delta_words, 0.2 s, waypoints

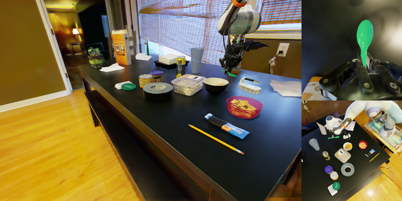R 461 273 881, -2 100 3, -99 -2 -12, 16. Camera 324, -3 45 89, 100 6 0

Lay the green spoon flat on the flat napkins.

R right 5 up 6 near 15 tipnear 2 tipright 1 close 16
